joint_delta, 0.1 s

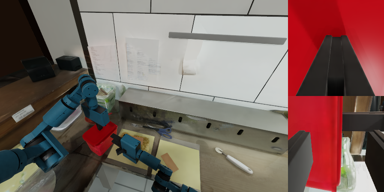R joints 113 -104 31 68 -22 -1 125, 464 157 121, 52 85 1, -1 0 100, 36. L joints -137 -90 134 -93 -38 124 -27, 523 245 137, 1 0 -100, -51 -86 0, 0. Torso joints 317. Base. Camera 58 1 689, 81 0 -58, 0 -100 1

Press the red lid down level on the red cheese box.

R499510494519500490505501 L499500500501499501500500 B500500500
